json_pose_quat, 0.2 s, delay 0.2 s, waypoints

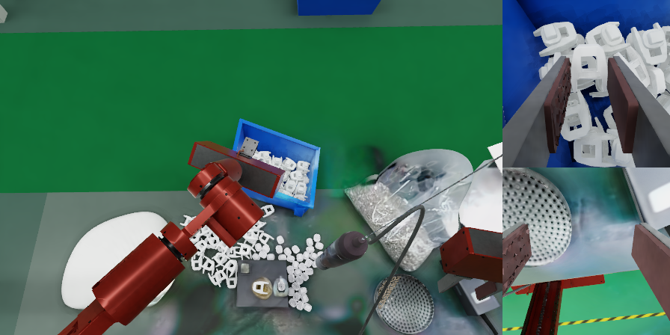R 396 -302 100, -26 5 -97, -20 -98 0, 59. L 667 68 63, 47 -21 -86, -41 -91 1, 21. Camera 371 68 739, 38 1 -92, -1 -100 -1
{"right": {"position": [0.396, -0.302, 0.100], "rotation": [0.013, -0.986, 0.097, 0.131], "gripper": 0.059}, "left": {"position": [0.667, 0.068, 0.063], "rotation": [0.058, 0.943, -0.202, 0.259], "gripper": 0.021}}

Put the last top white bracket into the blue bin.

{"right": {"position": [0.397, -0.302, 0.100], "rotation": [0.015, -0.986, 0.100, 0.135], "gripper": 0.060}, "left": {"position": [0.667, 0.068, 0.058], "rotation": [0.060, 0.943, -0.201, 0.257], "gripper": 0.017}}
